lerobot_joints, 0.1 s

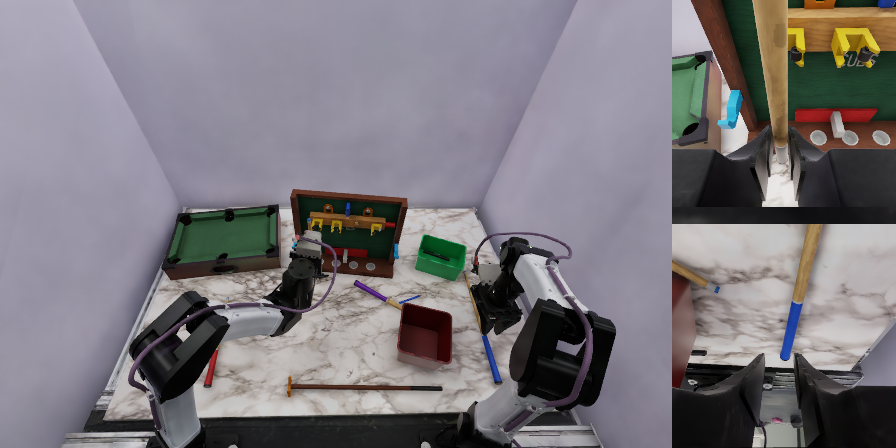R joints -22 96 72 -66 -1 -27, 241 -413 87, 0 3 -100, 8 -100 -3, 32. L joints -41 106 54 47 -34 -3, 444 47 149, 99 -11 -9, -11 -99 -2, 13. Camera -96 -5 840, 68 -2 -73, -2 -100 1
{"right_j1.pos": -22.2, "right_j2.pos": 96.3, "right_j3.pos": 72.4, "right_j4.pos": -66.1, "right_j5.pos": -1.3, "right_j6.pos": -26.9, "right_grip.pos": 36, "left_j1.pos": -40.7, "left_j2.pos": 106.5, "left_j3.pos": 53.9, "left_j4.pos": 46.7, "left_j5.pos": -34.1, "left_j6.pos": -3.3, "left_grip.pos": 15}

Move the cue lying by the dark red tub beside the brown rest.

{"right_j1.pos": -17.7, "right_j2.pos": 90.3, "right_j3.pos": 75.9, "right_j4.pos": -70.8, "right_j5.pos": -4.6, "right_j6.pos": -30.4, "right_grip.pos": 37, "left_j1.pos": -41.2, "left_j2.pos": 98.8, "left_j3.pos": 51.4, "left_j4.pos": 30.2, "left_j5.pos": -33.9, "left_j6.pos": -8.9, "left_grip.pos": 0}
